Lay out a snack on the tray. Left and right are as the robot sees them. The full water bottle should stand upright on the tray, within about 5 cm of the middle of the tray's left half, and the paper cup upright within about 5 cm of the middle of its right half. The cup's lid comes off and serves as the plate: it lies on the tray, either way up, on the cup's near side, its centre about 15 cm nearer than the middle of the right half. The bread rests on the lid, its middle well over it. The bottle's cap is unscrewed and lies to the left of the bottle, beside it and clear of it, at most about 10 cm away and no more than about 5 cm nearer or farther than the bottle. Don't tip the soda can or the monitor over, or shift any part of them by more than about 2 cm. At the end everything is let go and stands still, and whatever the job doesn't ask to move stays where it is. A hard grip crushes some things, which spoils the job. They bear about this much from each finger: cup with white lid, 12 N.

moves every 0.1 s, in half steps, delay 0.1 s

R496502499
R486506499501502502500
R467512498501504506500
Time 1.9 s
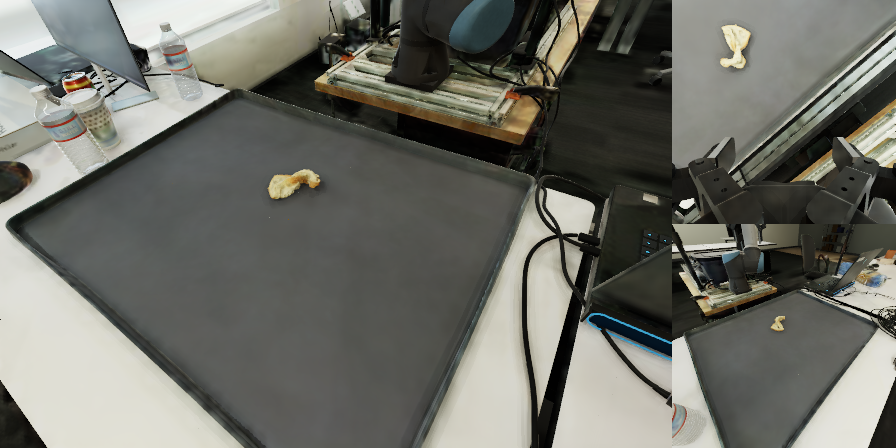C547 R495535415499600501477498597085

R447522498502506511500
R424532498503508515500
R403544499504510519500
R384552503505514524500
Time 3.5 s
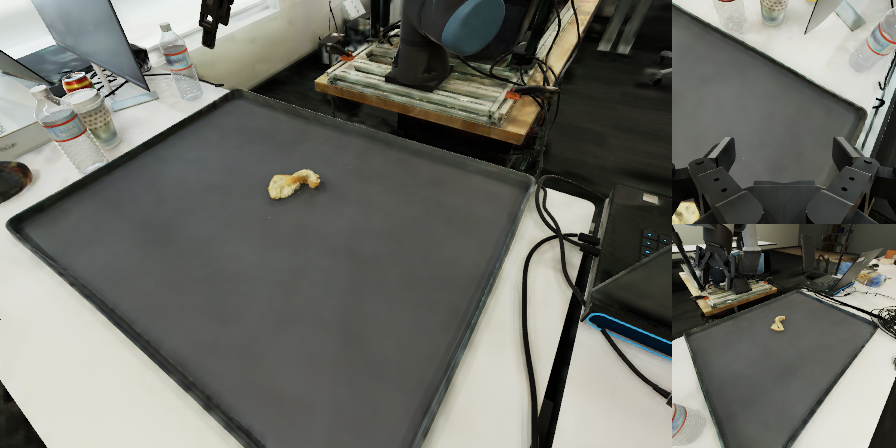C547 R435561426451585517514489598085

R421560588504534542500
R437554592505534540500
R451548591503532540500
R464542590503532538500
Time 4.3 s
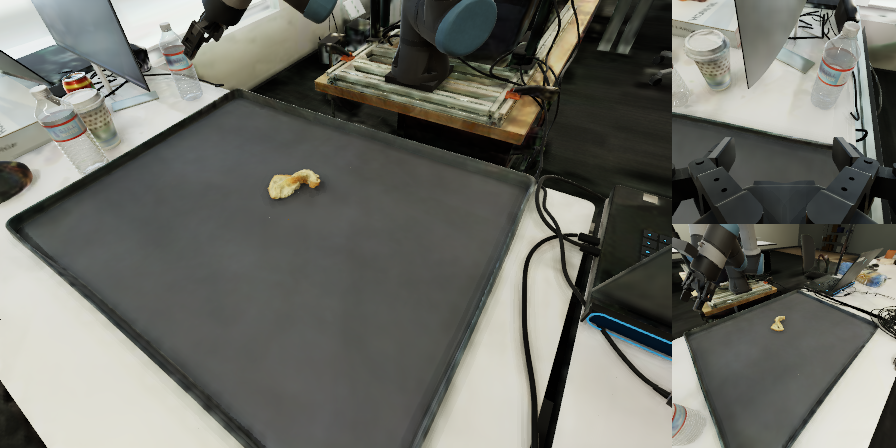C547 R421571446432565534542496591085

R505520557501518521500
R508516545502516517500
R509512533502512511500
R507510522501508506500
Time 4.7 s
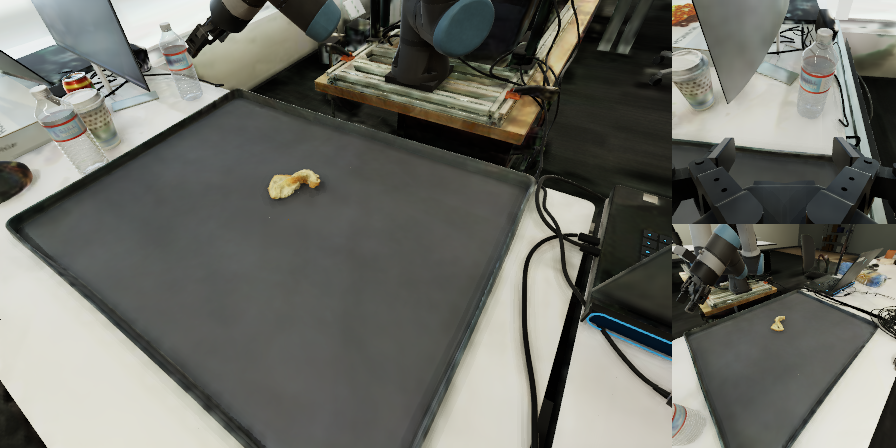C547 R421572452429558540549500587085

R507508514
R506508510
R505506505
R505506503
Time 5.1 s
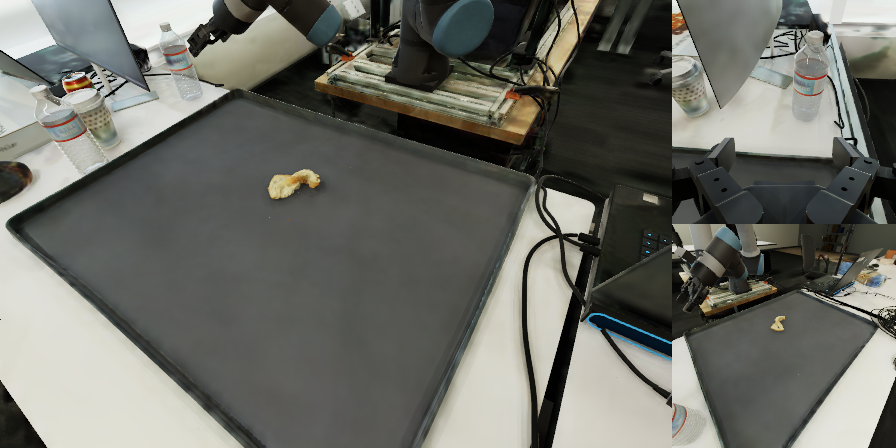C547 R422572453429557541550500587085

R503506503
R503504503
hold
hold
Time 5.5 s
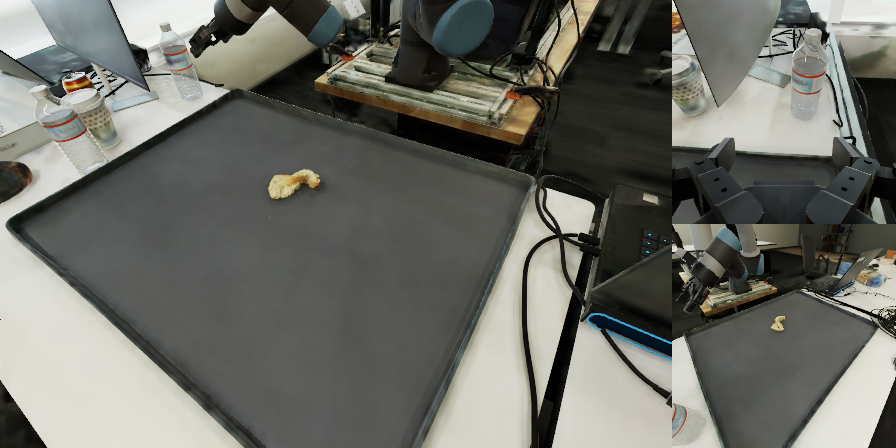C547 R422573454429557541551500586085

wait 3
R499498498
R499496498
R492480473
R486464449
R477442416
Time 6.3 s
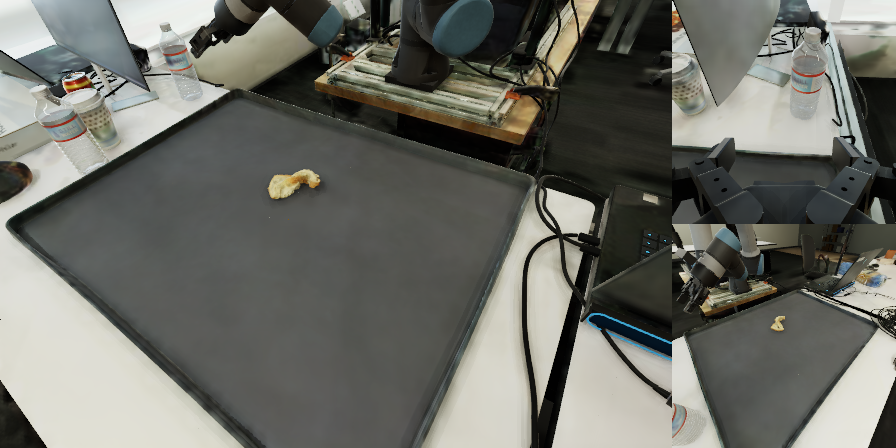C547 R422573452430558541551500586085

R471426392
R465414374
R463408363
R472426393
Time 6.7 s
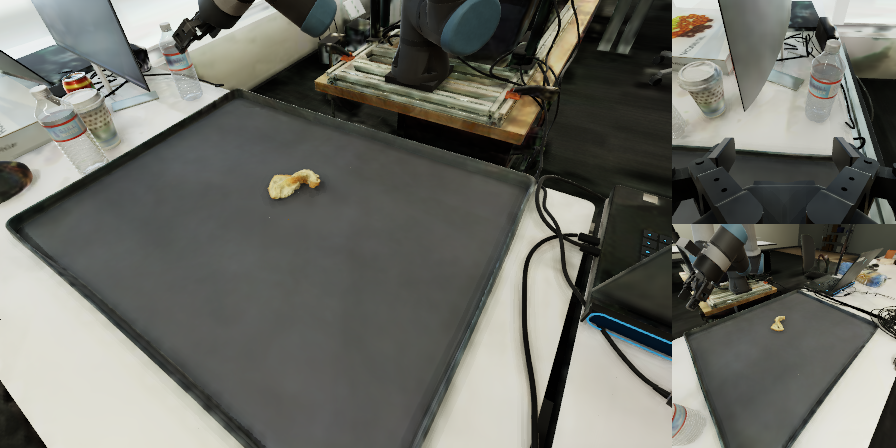C547 R419566442430558541550500586085

R481446424
R490466456
R495480478
R497488489
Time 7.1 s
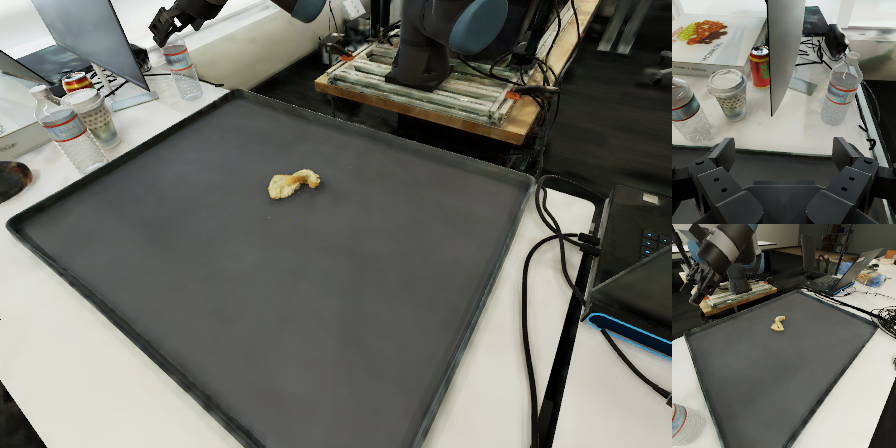C547 R416559431430558541550500586085

R499492494
R499494496
hold
hold
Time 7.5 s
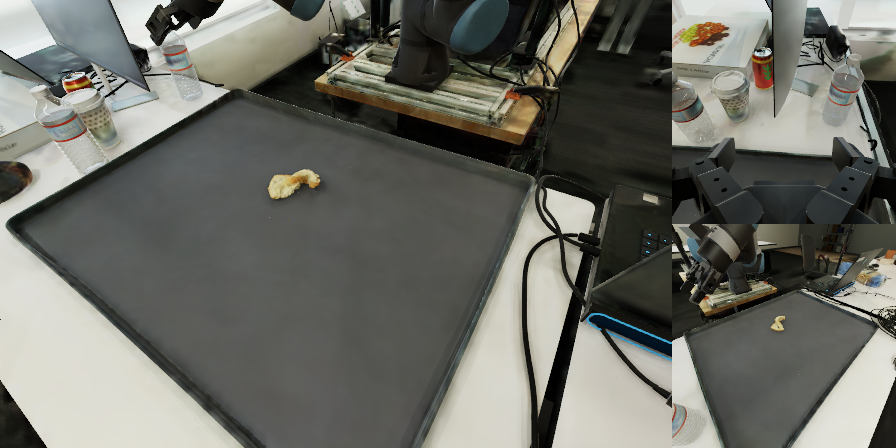C547 R416558430429558541550500586085

hold
R490506500
R463518493500496502500
R419538485500490502500
R373566480501484506500
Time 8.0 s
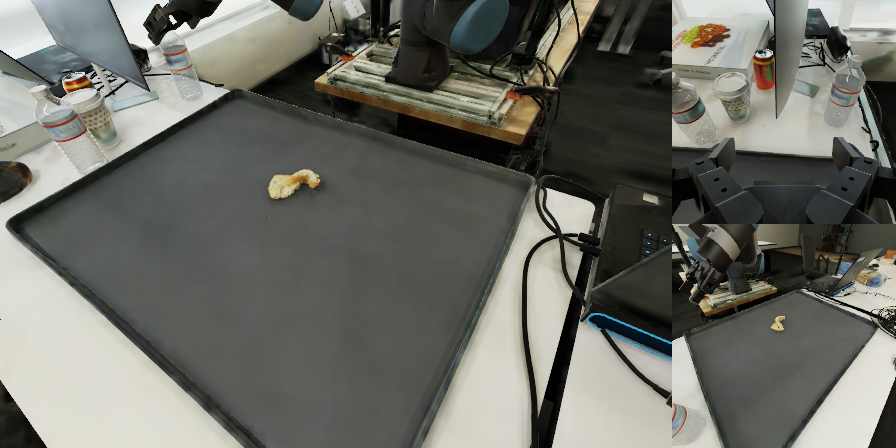C547 R414558430429557541550500587085

R331594476500480508500
R301622479503474511500
R289648488504472515500
R336624495505478512500
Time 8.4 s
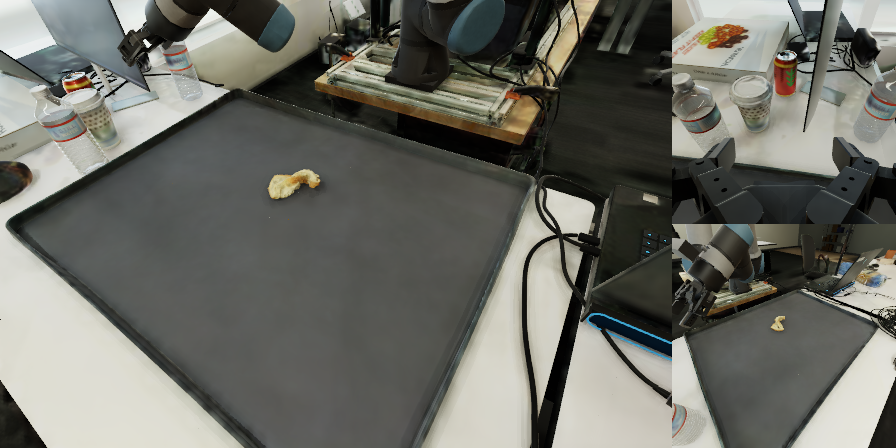C547 R393569426423554534542502591085

R345636504507478514500
R359642513509478514500
R368648519510478517500
R388642522511480515500
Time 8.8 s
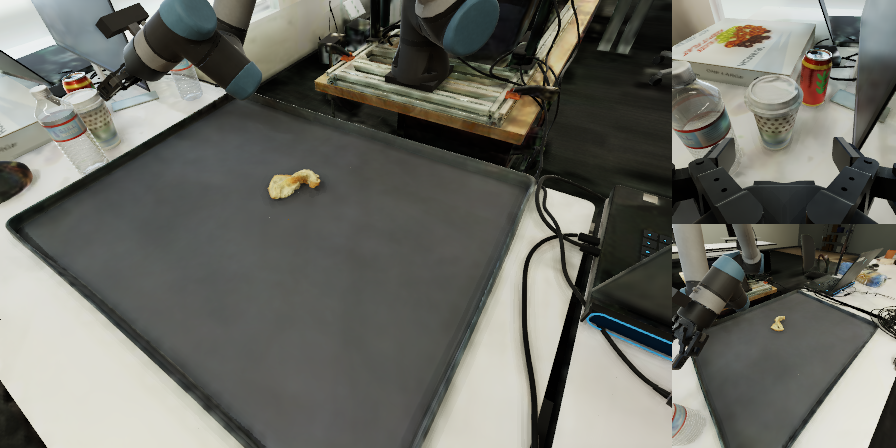C547 R376583426418549529534502594085

R417616521509484513500
R448582518506490508500
R470552513503494505500
R486532509
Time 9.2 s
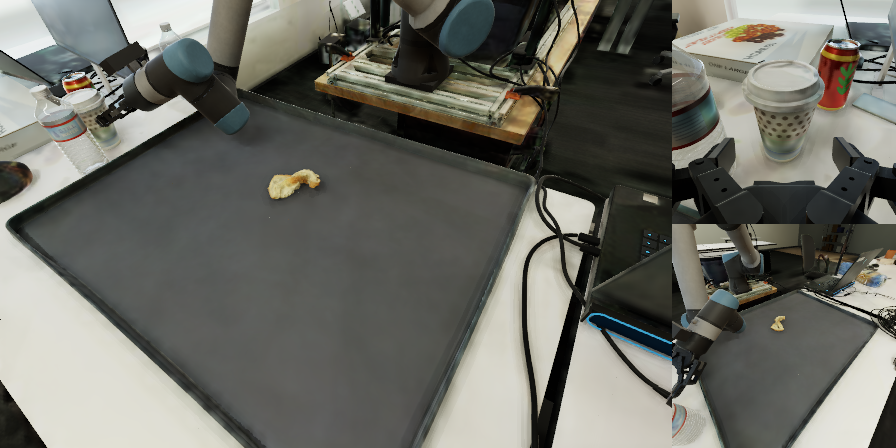C547 R364597428413543524527500596085

R494520507
R497514503
R499512504
R501510504
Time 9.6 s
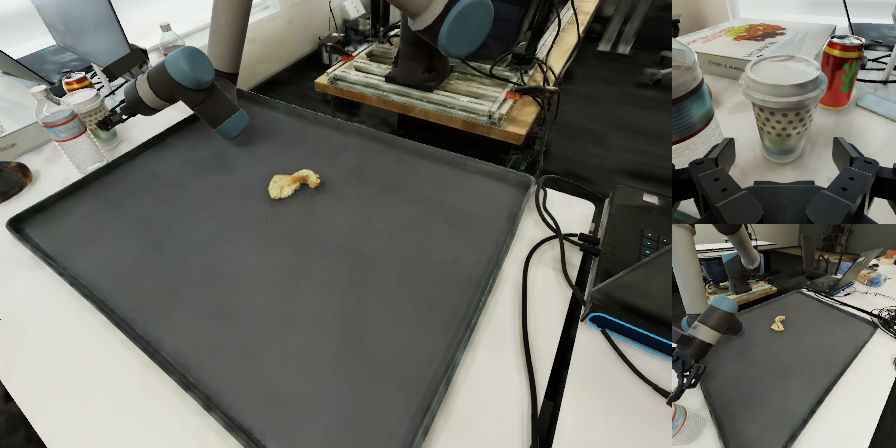C547 R363598428412542524526501596085

R501506502
hold
hold
hold
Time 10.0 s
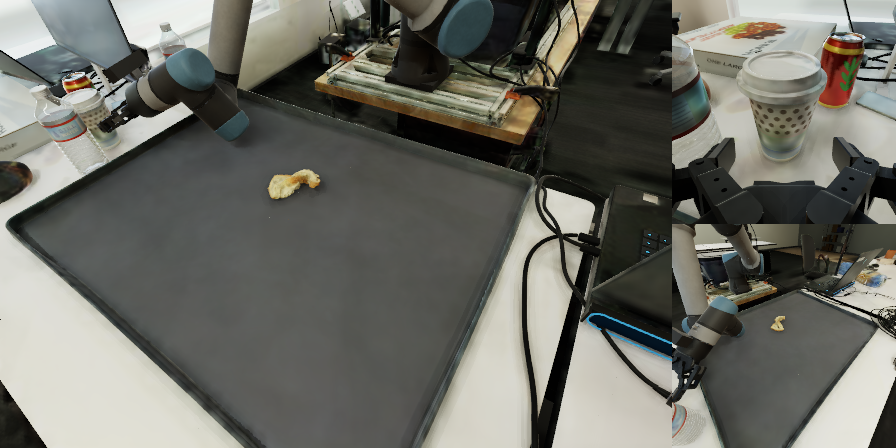C547 R363599429413542524526500597085

hold
R489504502
R479510503500498500500
R469514507
R461518507
R457518508500496500500
R456516512500494500500
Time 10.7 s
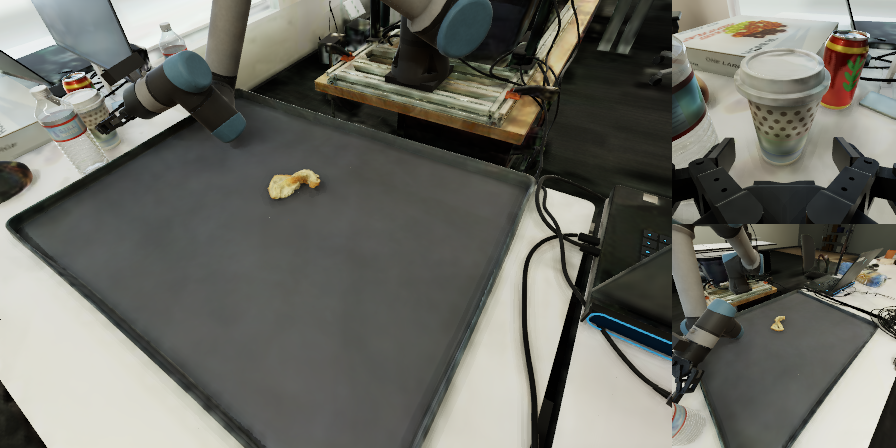C547 R360601430412542523525500597085

R454512513500490500500
R453508515500488500500
R462506513500488500500
R460502513500490500500
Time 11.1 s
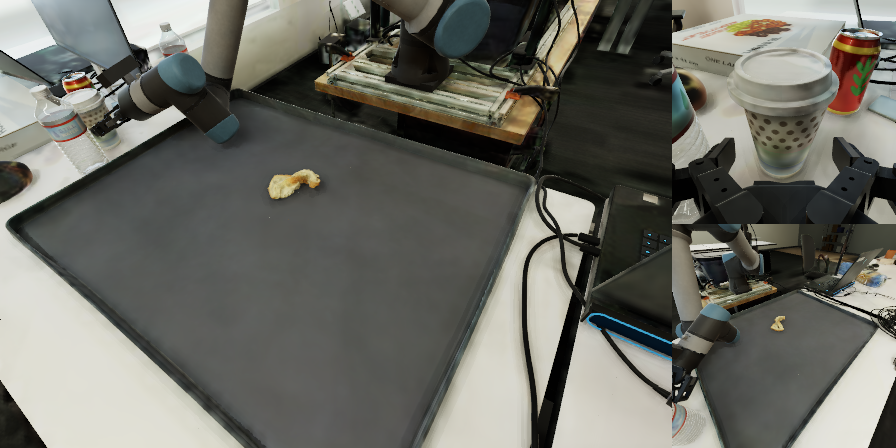C547 R355603431412542519521500598085

R460502513500492500500
R462500511500494500500
R461500509500494500500
R459500507500494500500
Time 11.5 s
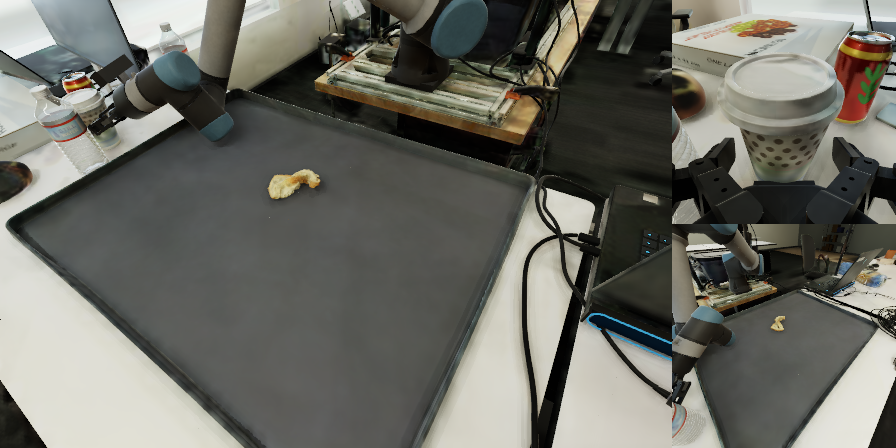C547 R350603433411542516518500598085

R468500505500494500492
R477498503500496500492
R485498501500498500492
R492498500
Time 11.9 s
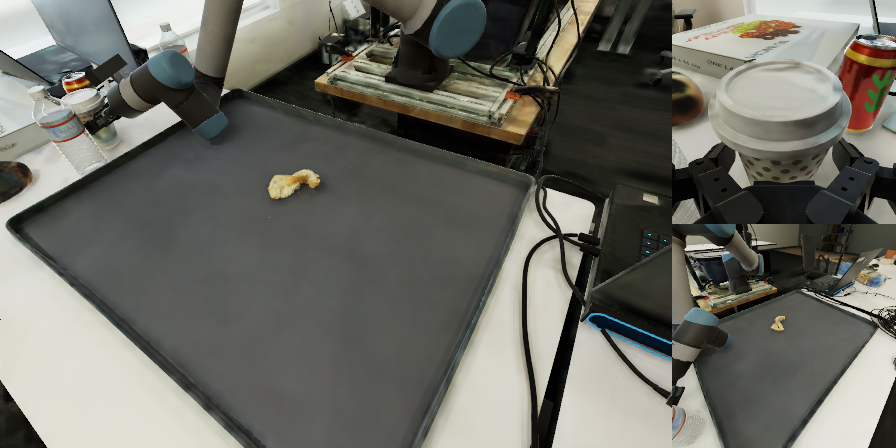C547 R347603433411542515516500599081

R494488499
R496476499
R496464499
R496452499
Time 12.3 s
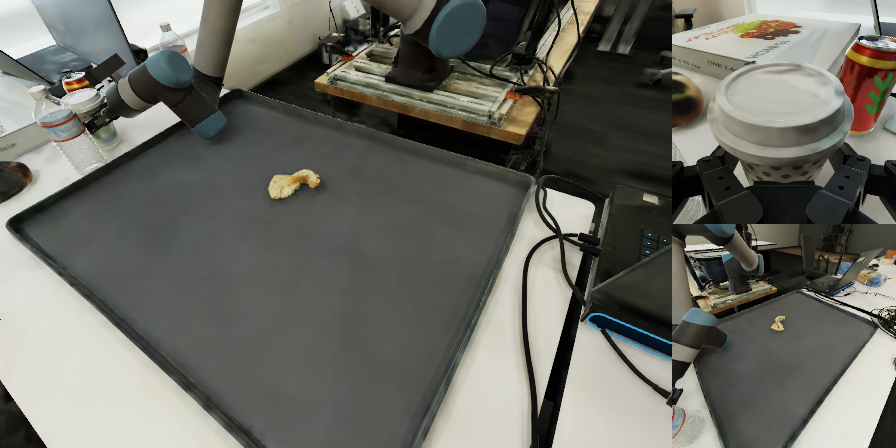C547 R347602433411543514516500599077

R498424500
R500398500
R502380500
R502372500
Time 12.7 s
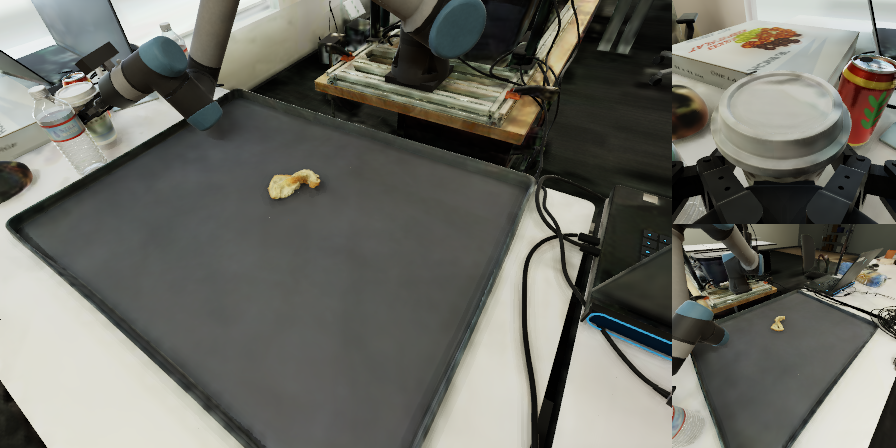C547 R346595433411543514516500599077

R514384495
R526400488502502500500
R559404467502508500500
R591402448500514500500
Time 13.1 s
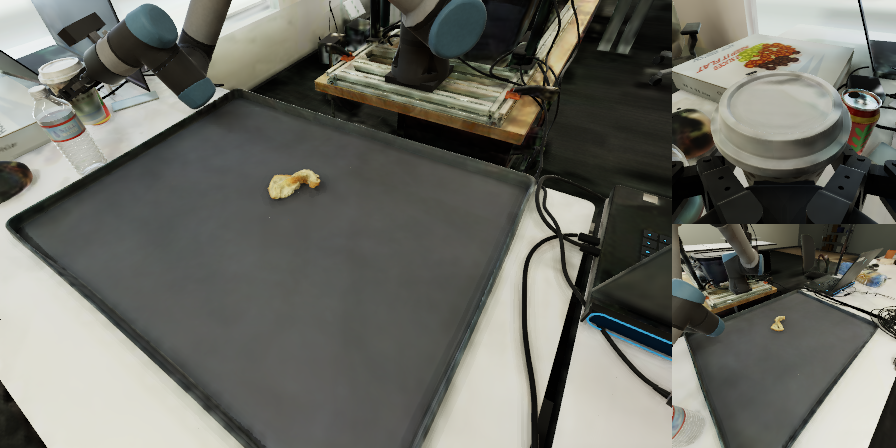C547 R347582433411543515516500599077

R619396432500518500500
R600416442500514502500
R610412438500516502500
R581434456500510502500
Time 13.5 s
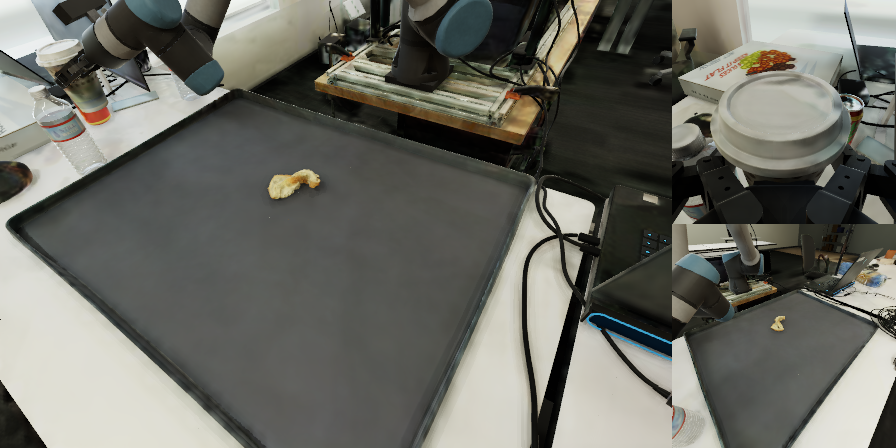C547 R359572426412543520522500597077

R557452469500508502500
R536468480
R519480488
R512488495
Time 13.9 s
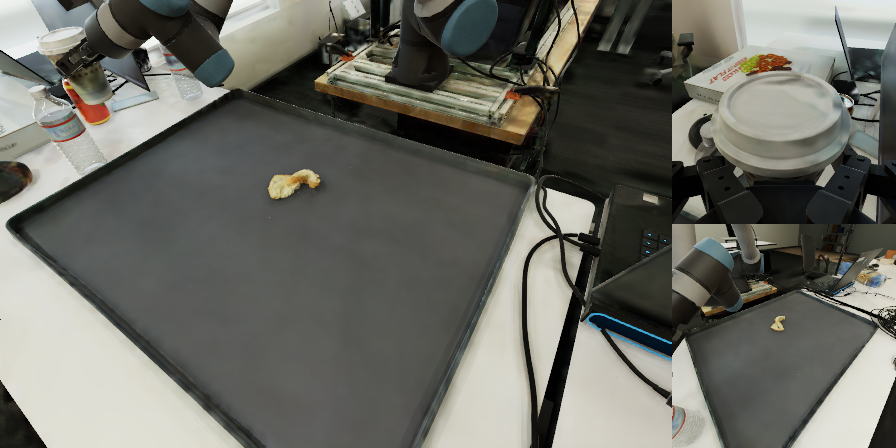C547 R366566422413543524526500597077

R507490496
R505492497
R502494499
hold
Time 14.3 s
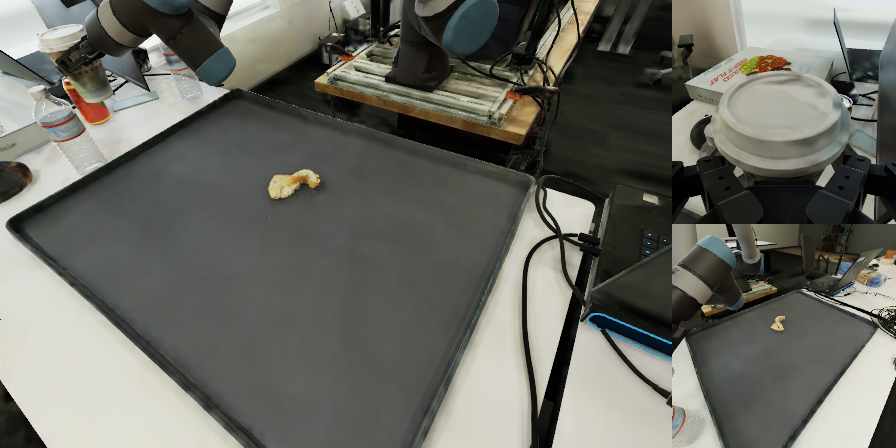C547 R367565421413542524526500596077

hold
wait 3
R509514490500496500500
R540544462500490500500
R586584424500482500500
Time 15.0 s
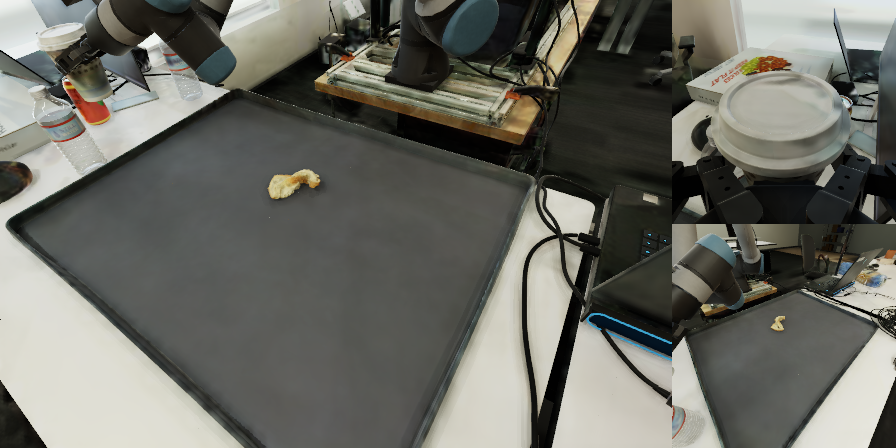C547 R368564421412542524526500597077

R641624386500472498500
R692650361500462498500
R665624388500468498500
R689624391500466498500
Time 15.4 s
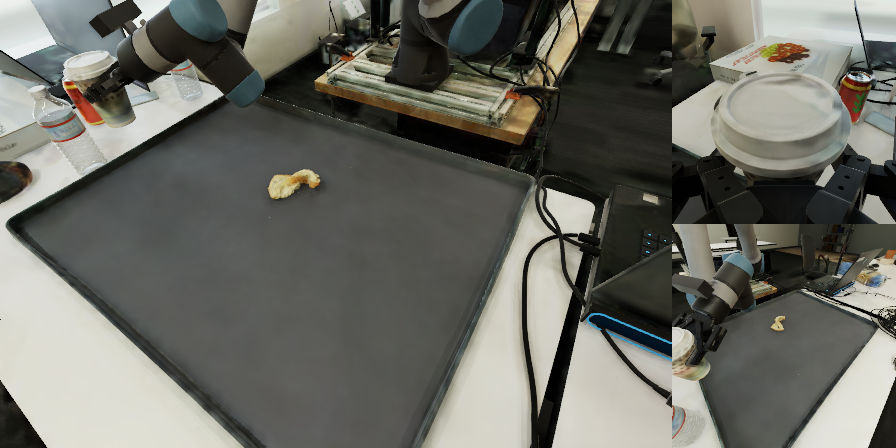C547 R385579407410542513514500599077

R696612403500466500500
R698602414500466500500
R669582432500472500500
R620556455502480500500
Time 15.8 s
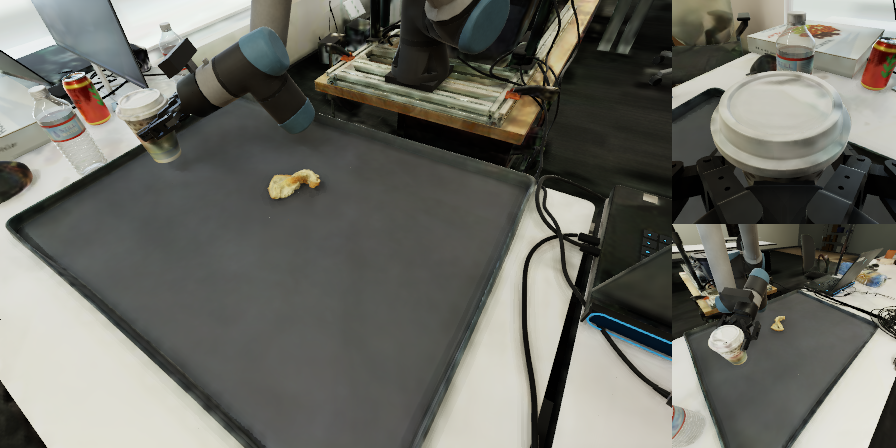C547 R407591396409542500501501600077

R574534475502488500500
R540520487502492500500
R520512495
R511508498
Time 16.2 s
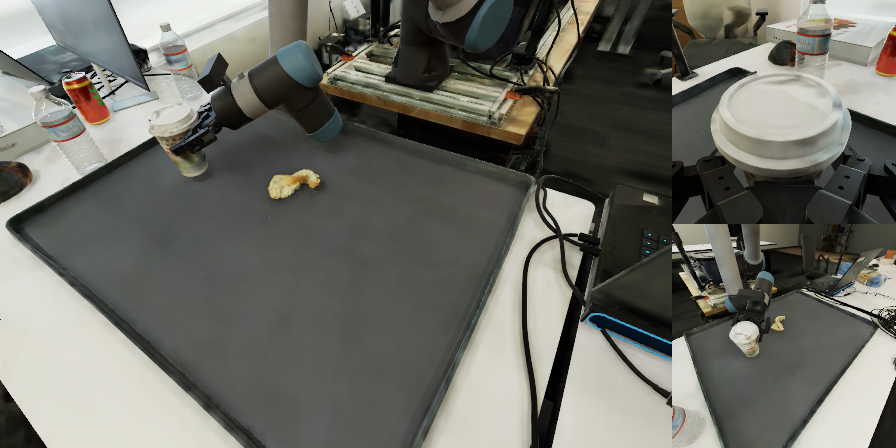C547 R416594393409542496496500600077

R506508499
R502506499
R500504500
hold
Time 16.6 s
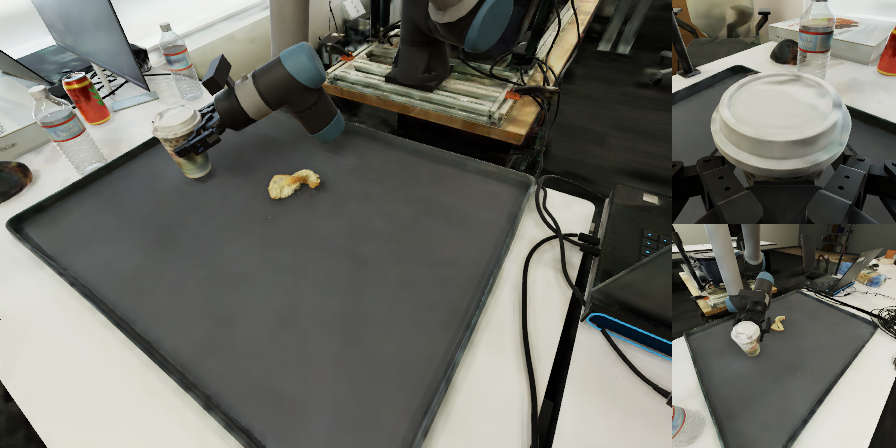C547 R416595393409542495495500600077

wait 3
R498510500
R498522500
R498534500
R500542500
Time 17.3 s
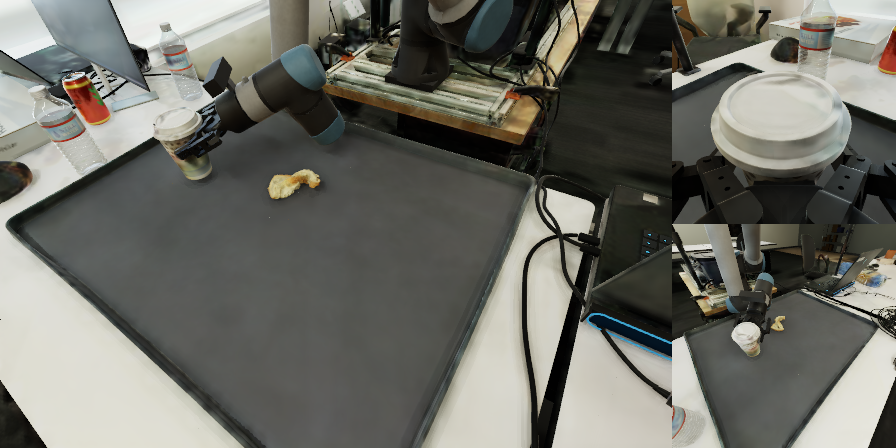C547 R416597393409542495494499600077

R500536500
R500526500
R498516500
R498508500498502500508
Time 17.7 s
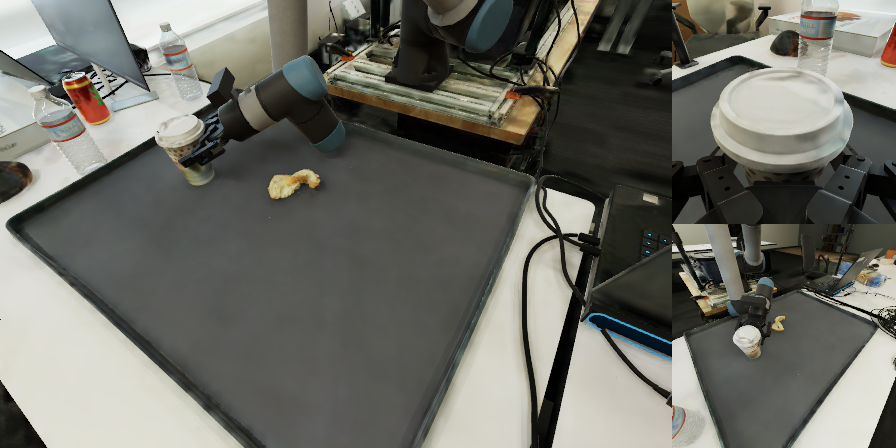C547 R416601393410542495494499600077

R500502500498502500508
R533480500499502487508
R566460499501500478508
R570452500502500467500
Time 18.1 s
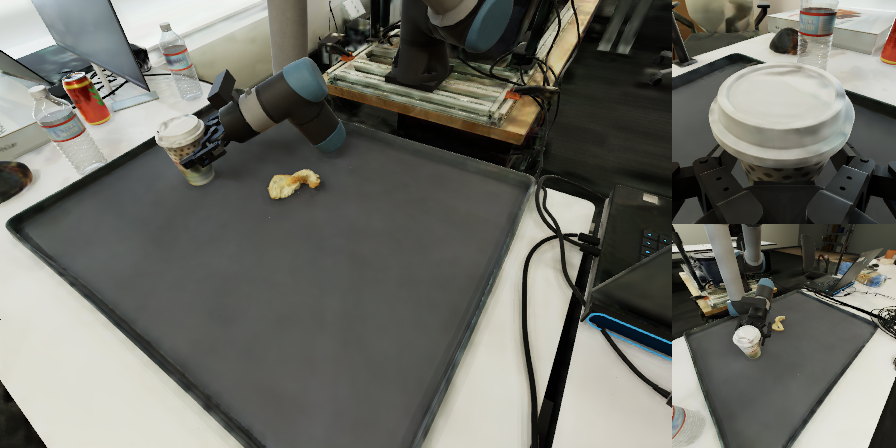C547 R418601393411545496495500600085

R564452501503500464500
R547462501503500455500
R533472502502500449500
R522480501501500443500
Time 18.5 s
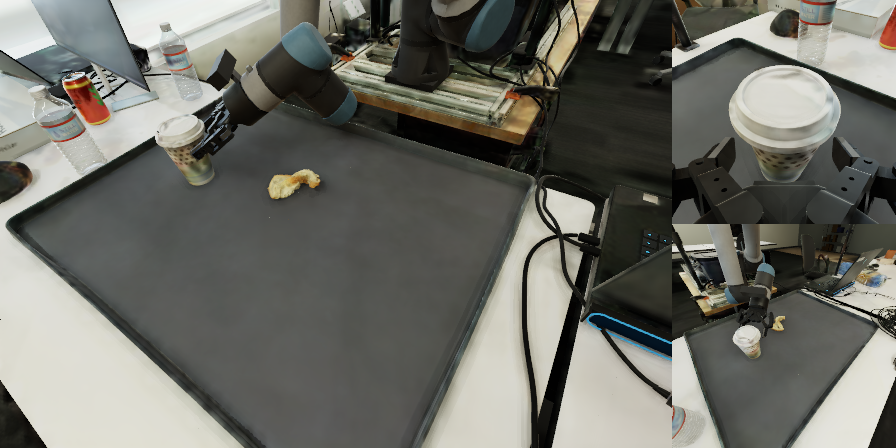C547 R424597393418557496495500600085

R516482502502500439500
R512484503503500437500
R510482502503502437500
R508480502503502437500
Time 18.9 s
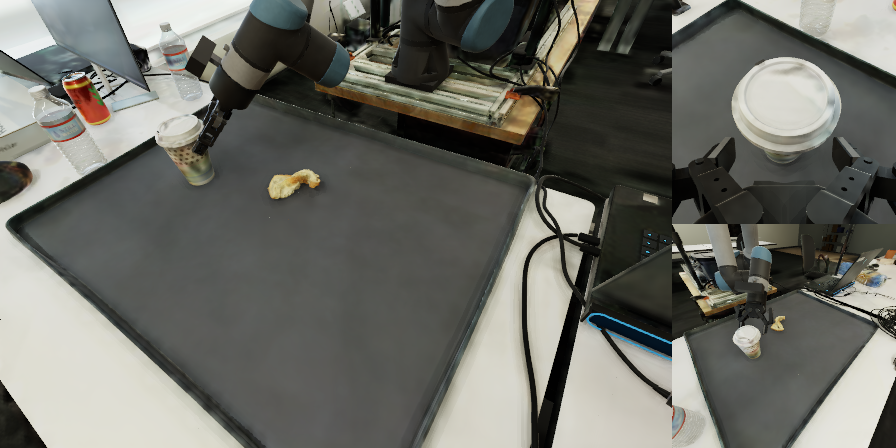C547 R427595393437578497494499600085

R506478501503502437500
R505478503501502436500
R505476503501500436500
R503476503501500436500
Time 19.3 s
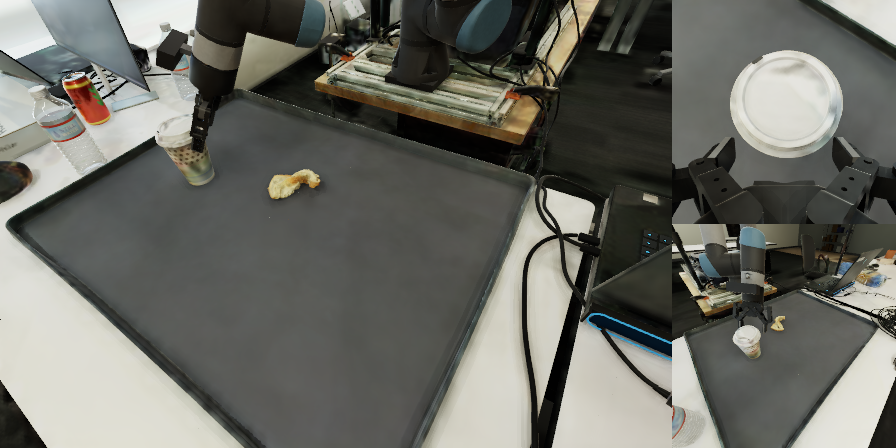C547 R427594393460592499495499600085

R504476501503500437500
R504476501503500437500
R504474501503500437500
R504480501502502451500
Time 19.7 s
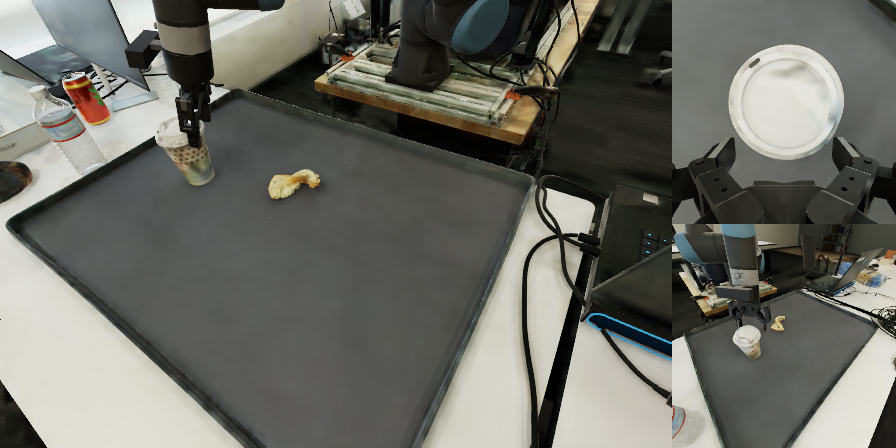C547 R428592393482598499495500600085

R501484502502502467500
R501490502500502482500
R500494502500500490500
R500496502
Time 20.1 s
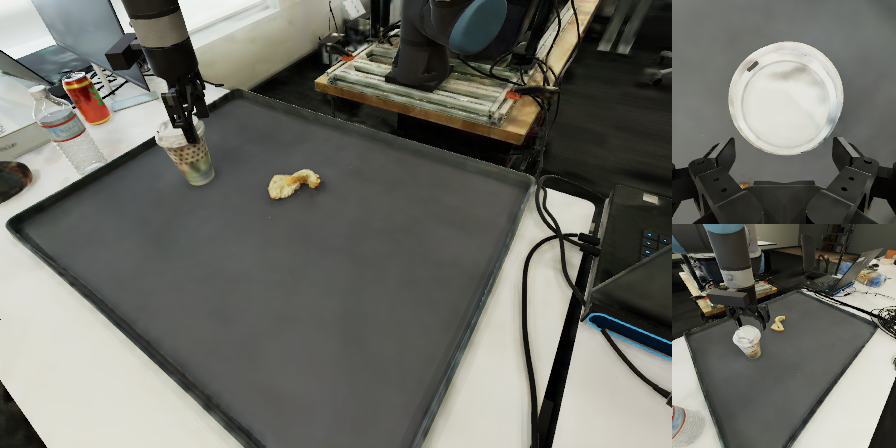C547 R428590393499600500495500600085

hold
hold
hold
hold
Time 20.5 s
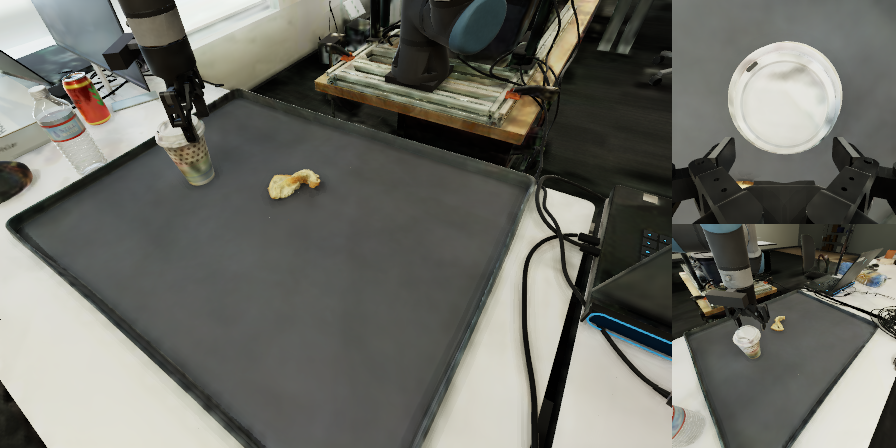C547 R428590393501600500495500600085

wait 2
R499500498500510502500
R497500495500520502500
R497500495500520502500
R499500496500516500500
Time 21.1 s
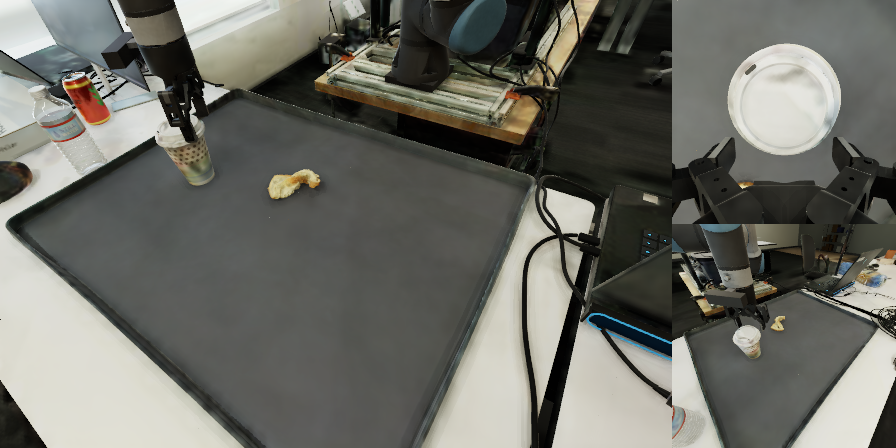C547 R428590393500600500498500600085

R497500495500510500500
R495500497
R493500496
R492500498
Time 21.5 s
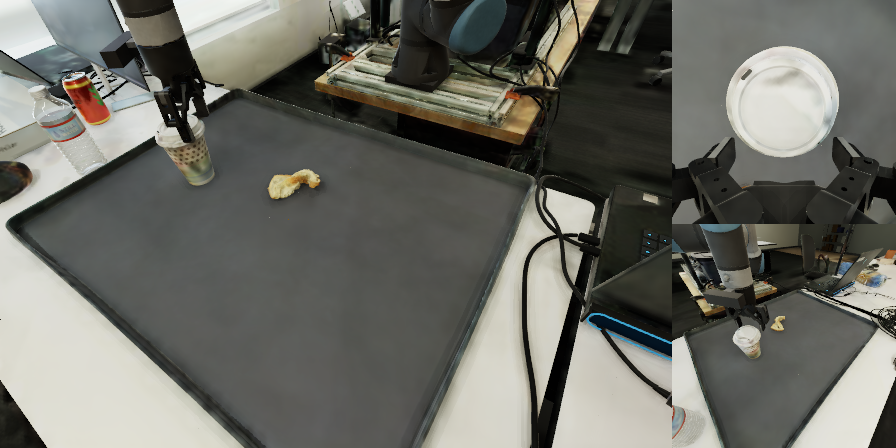C547 R427590393500600500503500600085

R492500498
R494500499
R496500499
hold
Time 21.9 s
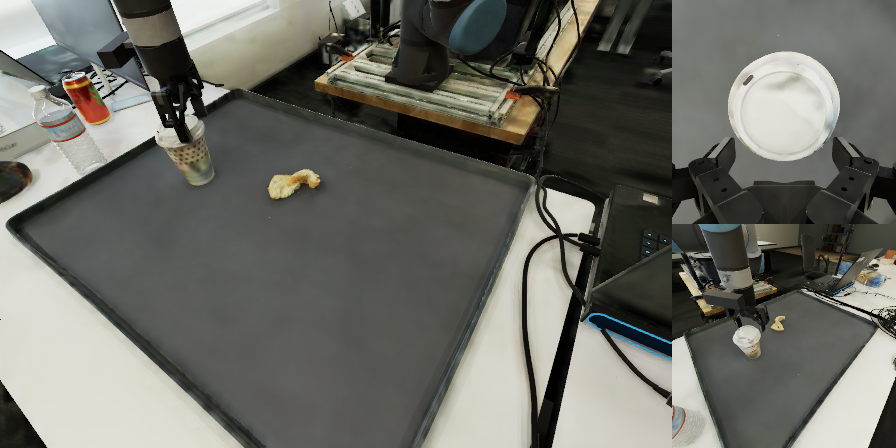C547 R426590392500600500503500600085

R498500500
R498498500
R500498500500500500487
R500496500500500500487
R500488500500500500487
